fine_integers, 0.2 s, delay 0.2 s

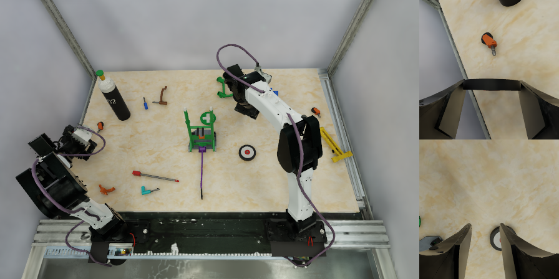R 415 -169 133, 41 -35 -84, -55 -83 8, 36. L 340 484 80, 88 -20 -44, -42 -77 -49, 70. Camera -158 -46 946, 49 4 -87, 1 -100 -4
41526,-16930,13306,27017,-7809,7520,3646,33994,48399,7980,-23195,9802,-15547,6968

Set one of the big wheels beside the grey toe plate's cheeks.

41536,-16919,13304,27020,-7825,7540,3658,33569,43634,7686,-23265,11652,-15924,5662
